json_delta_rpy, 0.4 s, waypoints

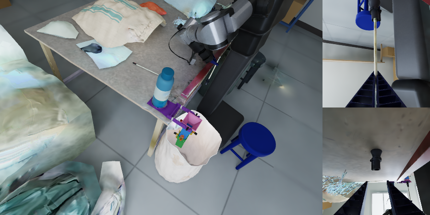R 260 -312 80, 4 71 -70, -100 4 -1, 42. L -12 252 203, -67 -45 -59, 57 -82 -3, 5. Camera -246 1158 868, 29 -51 -81, -72 -67 17

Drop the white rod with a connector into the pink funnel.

{"right": {"position": {"x": -5.4, "y": -39.9, "z": 3.3}, "rotation": {"roll": -0.7, "pitch": 0.4, "yaw": -3.4}, "grip": 0.41}, "left": {"position": {"x": -30.9, "y": 40.2, "z": -3.5}, "rotation": {"roll": -0.2, "pitch": 1.9, "yaw": -7.3}, "grip": 0.00}}
